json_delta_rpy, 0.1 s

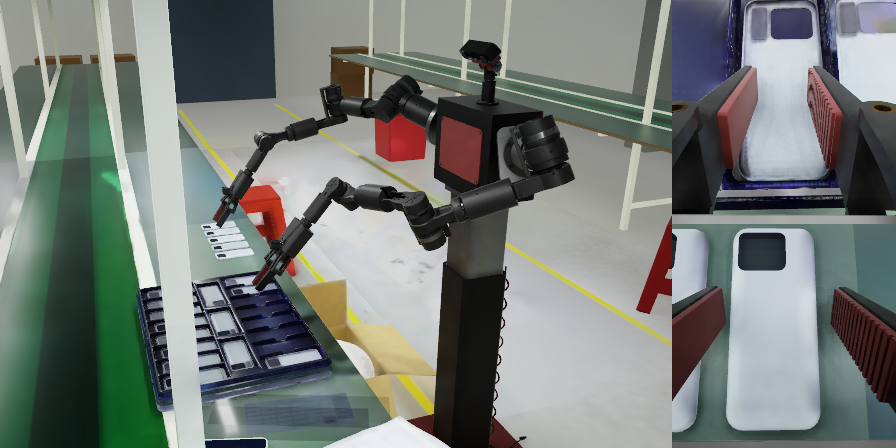R 645 -697 19, 58 0 -82, 0 -100 0, 64. L 645 -21 56, 65 -1 -76, -1 -100 0, 31. Camera 1025 1675 871, -32 -88 -34, -94 34 0

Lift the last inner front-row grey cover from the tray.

{"right": {"position": {"x": 0.4, "y": -1.1, "z": 5.3}, "rotation": {"roll": -0.1, "pitch": -0.2, "yaw": -0.3}, "grip": 0.83}, "left": {"position": {"x": 1.5, "y": 0.7, "z": 5.2}, "grip": 0.43}}
